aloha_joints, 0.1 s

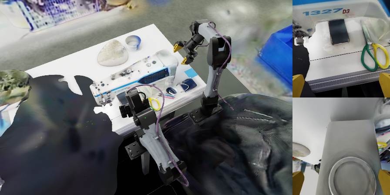R joints -19 107 90 -80 -38 72, 340 -218 169, 11 62 -78, -99 9 -7, 93. L joints 1 23 42 -65 7 8, 154 193 199, 68 -11 -72, -16 -99 -1, 93. Camera -317 379 1100, 46 -25 -85, -48 -88 0
[0.012, 0.407, 0.737, -1.142, 0.117, 0.137, 1.00, -0.333, 1.870, 1.574, -1.402, -0.666, 1.262, 1.00]

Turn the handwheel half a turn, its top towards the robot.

[0.014, 0.394, 0.732, -1.114, 0.126, 0.132, 1.00, -0.339, 1.884, 1.570, -1.460, -0.701, 1.273, 1.00]
